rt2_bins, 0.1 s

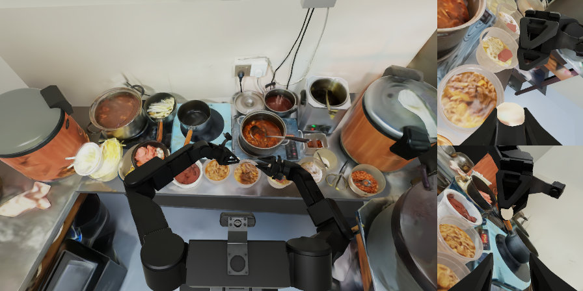R 466 -125 215, 22 97 12, 61 -23 76, 35. L 472 -18 230, -6 -87 -50, -76 -29 58, 24. Camera -86 38 1331, 50 2 -87, 2 -100 -1

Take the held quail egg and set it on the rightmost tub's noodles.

0 128 130 128 129 128 128 162 127 116 123 120 128 127 201
